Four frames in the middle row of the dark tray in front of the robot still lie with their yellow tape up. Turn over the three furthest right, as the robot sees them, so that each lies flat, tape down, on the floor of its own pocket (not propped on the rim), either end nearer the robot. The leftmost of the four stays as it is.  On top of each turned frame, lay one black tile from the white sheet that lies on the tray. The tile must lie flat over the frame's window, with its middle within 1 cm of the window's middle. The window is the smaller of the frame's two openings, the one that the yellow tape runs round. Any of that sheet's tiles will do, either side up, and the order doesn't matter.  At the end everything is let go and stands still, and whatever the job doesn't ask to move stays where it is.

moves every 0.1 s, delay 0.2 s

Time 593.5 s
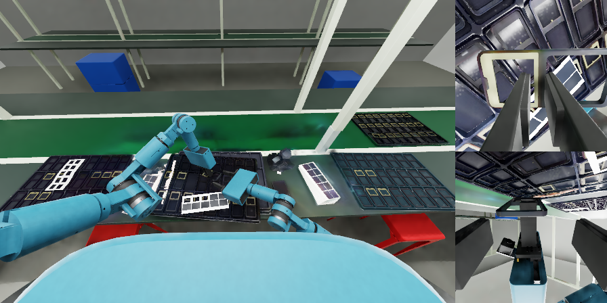C549 R487654344424537553442500418067e598651256 L475663355531593479575463446011e412616312 E500548

R492506505 L502493494e491498503
R492506505 L503495496e489496505
R492506505 L501497498
R495504503 L501498499
R498501501500500500474
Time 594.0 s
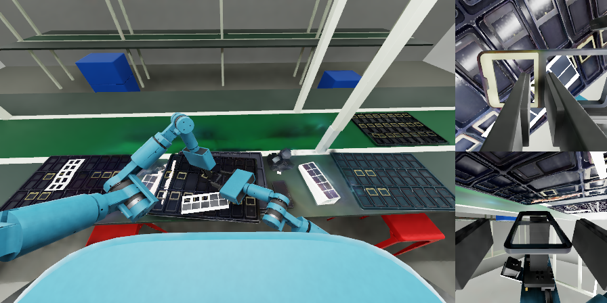C549 R484658347424538553442499418067e595651257 L475661351530593479576463446011e409616312 E500548

R500499500500500500474
R500499500500500500486
R500500500500500500494
R500500500500500500494
R500499500500500500494
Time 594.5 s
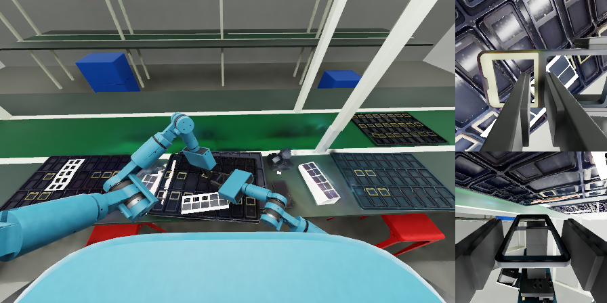C549 R483659347424538553442499418048e594650257 L475660351531593479576463447011e409616312 E500548

R500500500500500500504 L500500500501500500513
L500499500501500500513
L499496501500500501507e490492507
L497493502e488489509
L495491503
L497492502
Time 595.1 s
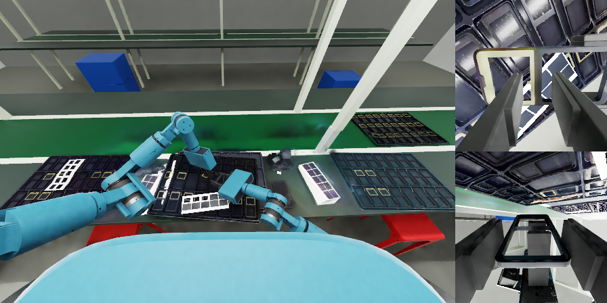C549 R483659348424538553442499418048e594650258 L475659351530593479576464446023e407614313 E500548

L499495501
R500500500516492489500 L499495501
R500499500529485480500 L498494501e492494504
R502501501523489484500 L498495502e491494505
R502501501523489484500 L498496502
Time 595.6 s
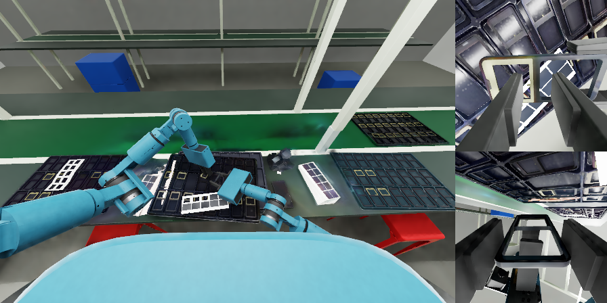C549 R482658347424537553450518415048e597649260 L474656352530593479576464446023e406612315 E500548

R500500500528486480500 L499496501
R502500502524488482500 L499496501
R500500500523489483500 L499496501
R500499501525488483500 L499496501
R501500500524488484500 L499497501e492495503
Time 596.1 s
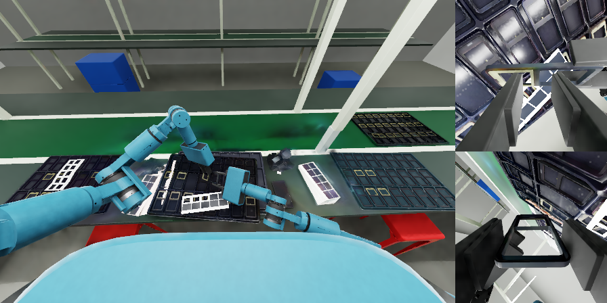C549 R483659348424538553483567428048e606644272 L474654353530593479576464446023e404609317 E500548

R501500501515493489500 L499498500e492495503
R501500501515493489500 L498498501
R500500500520490486500 L499498501
R501500500520490485500 L499497501
R500500500517491488500 L499497500
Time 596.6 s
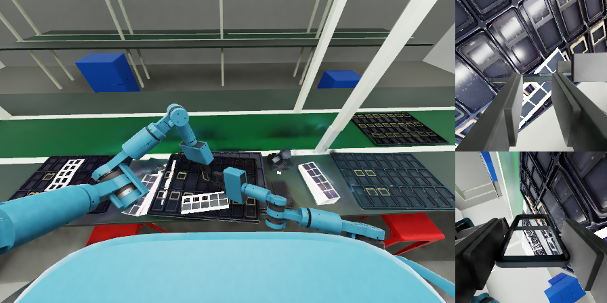C549 R482658347424537553514590458048e611639280 L473653353530593479576464446023e402608318 E500548

R500500501520490486500 L499498500
R501500501524488483500 L499498500
R501499501525488483500 L499497501
R500500500515493489500 L500498501e494496502
R500500500519491487500e503483519 L500499500e494496502
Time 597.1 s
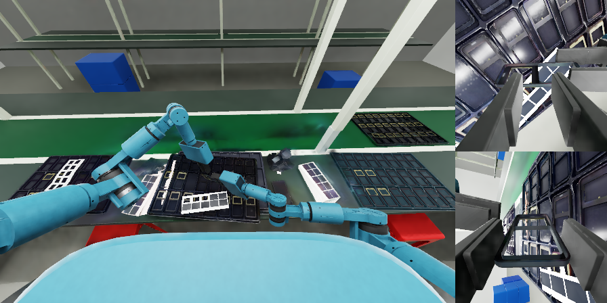C549 R483659348424537553545589501048e614631290 L473652353530593480576464446024e402607318 E500548

R500499500530485479500 L498498501
R501499502524488483500 L499498501
R500498501526487482500 L499498500
R500500500535483475500 L500498500
R501499502539481473500
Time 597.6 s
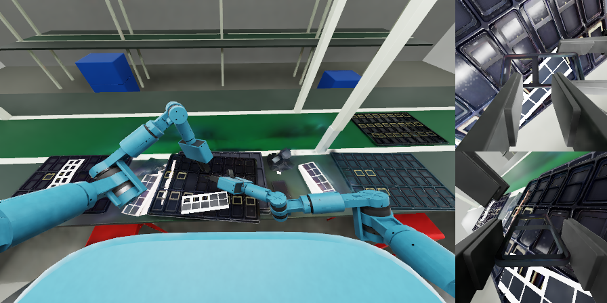C549 R482658348424537553561567541048e615622299 L472651353530593480576464446024e401606319 E500548

R500499501539480473500 L500499500
R500499501522489484500
R500499501505498496500e500501499
Re503508494
hold
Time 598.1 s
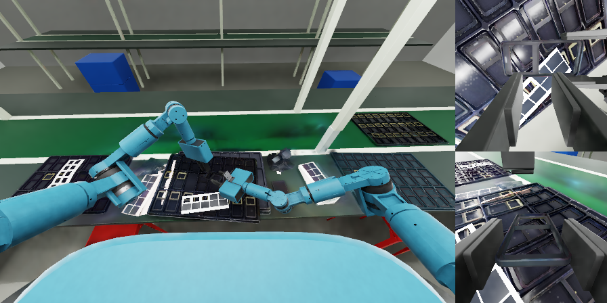C549 R483658349424537554558500582048e613607312 L472650353530593480576464446024e400605319 E500548

hold
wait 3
L502505499500499499500
L504510499
L504513498
Re504511491 L504513498500500499500
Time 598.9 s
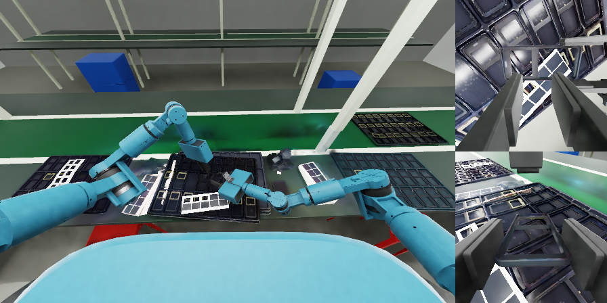C549 R483659348424538553557500582048e614610310 L473651353530593480576464446024e400606319 E500548

Re504513490 L504513498500500498500
L504513498
L504513497500499499500
L505512497
Re503510491 L503507498
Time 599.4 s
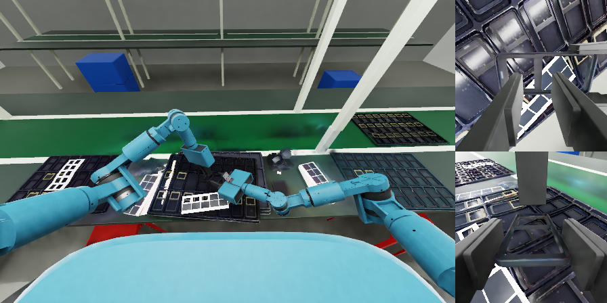C549 R483659347424538553557500582048e614612308 L475658353532593481576462447024e400610317 E500548

Re503511491 L502507499
L503509499501500499500
L502507499e495502499
L502505499
L501506498
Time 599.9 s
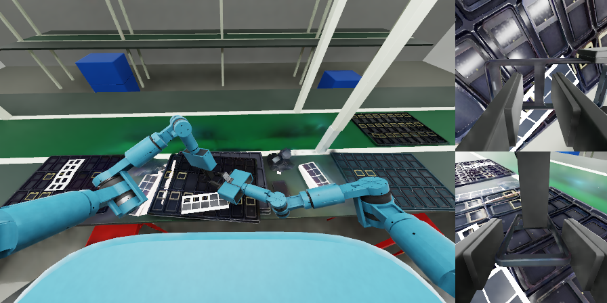C549 R482659347424538553557501582048e614614307 L476663352533592481576462448024e401613315 E500548

L502505498
Re502507493 L502504499
Re502507494 L501503500500500500484
L500501500500500500484
L500500500500500500493
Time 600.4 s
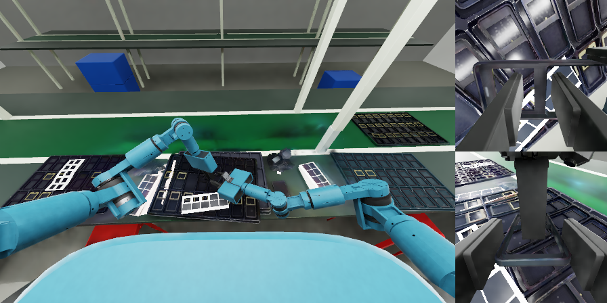C549 R482658348424537553557500582048e615616306 L477665352534592481576462447024e400613314 E500548

hold
hold
hold
R500499500500500500520 L500499500500500500505
R500499500500500500520
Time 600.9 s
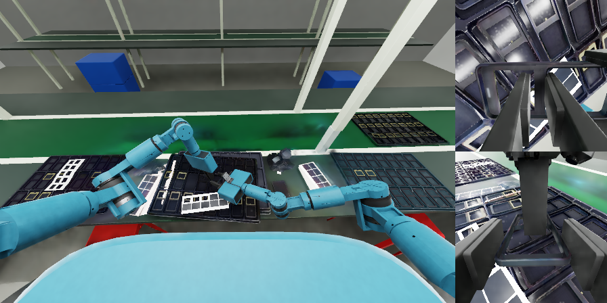C549 R482659347424538553557500582048e615616305 L477665352534592482576462447011e400613314 E500548

R500500500500500500512
hold
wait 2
R503497497 L497497501
R507494495 L495494503
R508493495 L495493504
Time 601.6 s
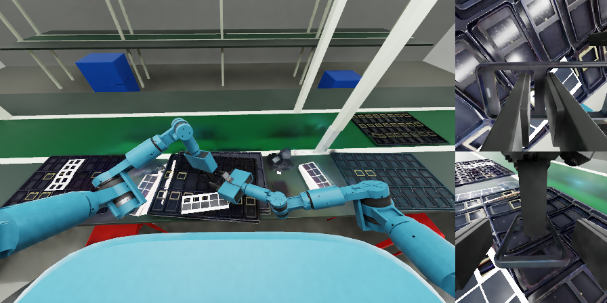C549 R483658347424538553557500582067e615616305 L477665352534592482576462447011e400613315 E500548

R508493495 L494493505
R508493494 L494493505
R508493495e510502495 L494492505
R505496497e506503495 L497495502
R502499499
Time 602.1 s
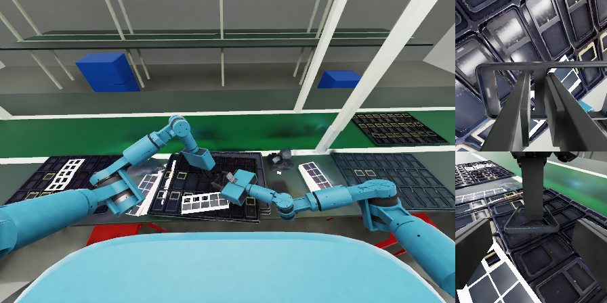C549 R487655345424537553557500582067e619615305 L475662353534592481576462447011e399612316 E500548

hold
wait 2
L499501501500501500500e500500500
L497503501502504500500e500501499
L494505502504508501500e500503498
L491508503506511502500e501504497
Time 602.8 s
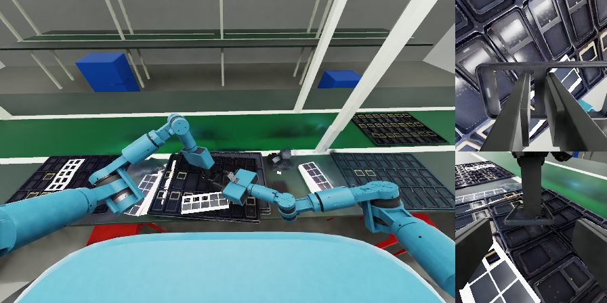C549 R488654344424537553557500582067e621616304 L474662354534592482575462446011e399611316 E500548

L488510503508514502500e501506496
L486511503508517503500e501507495
L485512504508519504500e502506495
L484512505509521504500e502507495
L483512504509522505500e502508494
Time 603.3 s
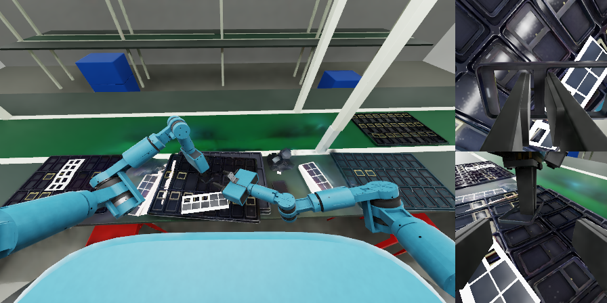C549 R488654344424537553557500582067e621616304 L467666356525596487559474424011e399614314 E500548

L483511504508521505500e502508494
L483510504507521505500e502508494
L483509504506521506500e502508494
L485508503506520506500e502507494
L486506503505518505500e501507494
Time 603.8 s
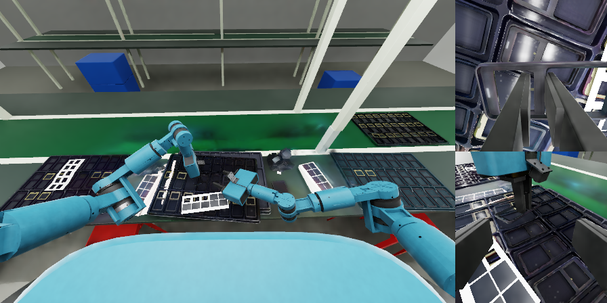C549 R488654344424537553557500582067e621616304 L458672359513599494528491404011e399617312 E500548

L487505502503516504500e501506495
L490504502502512504500e501504496
L493503501502509503500e501503497
L496501500501505502500e500502498
Le500500499
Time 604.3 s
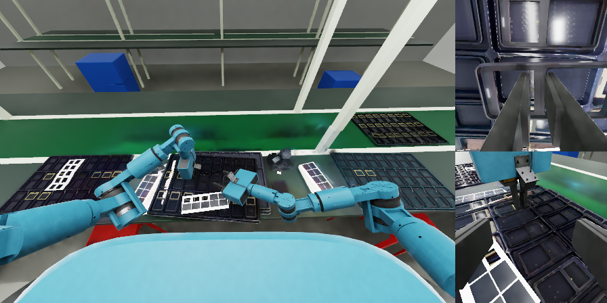C549 R488654344424537553557500582067e621616304 L451675361502600500495500400011e400621309 E500548

hold
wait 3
L499504500e499502498
L496510500e497505496
L495512500e496505495
L497506500e497503497
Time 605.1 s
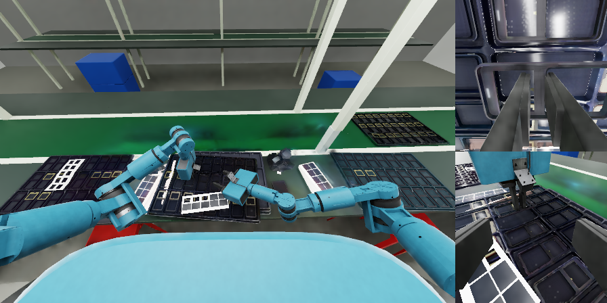C549 R488654344424537553557500582067e621616304 L450677360500600500492500400011e400621308 E500548

hold
hold
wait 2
L500506499
L499511499500500499500
L498512499
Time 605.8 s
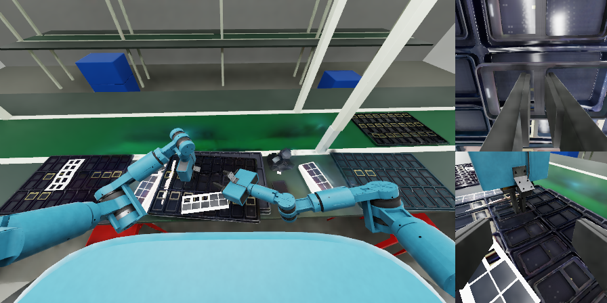C549 R488654344424537553557500582067e621616304 L449679360500600500492500400011e400623307 E500548

L498510499
L499508499
L499506500
L500502500500500500514
L500500500500500500513
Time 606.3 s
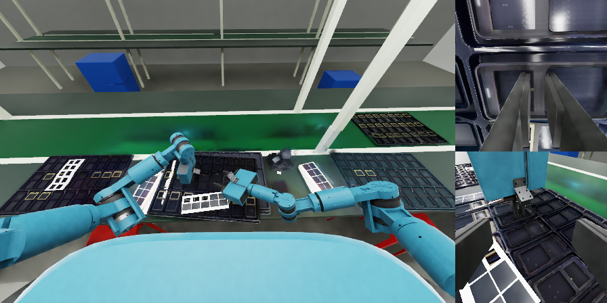C549 R488654344424537553557500582067e621616304 L449684360501600500492500400011e399625306 E500548

L500494500500500500507
L499489500
L496489501
L492490502
L490492502500501500500
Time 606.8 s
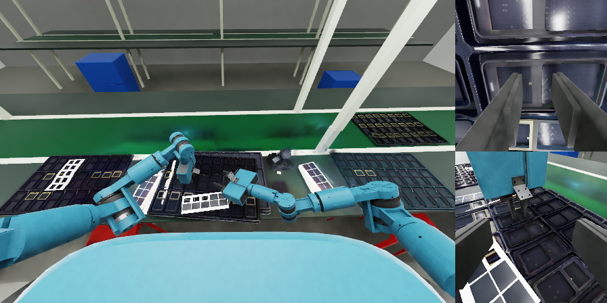C549 R488654344424537553557500582067e621616304 L449683360501600500491500400024e399624306 E500548

L490493502
L489493502500501500500
L489492502
L489493502500502500500
L489493502
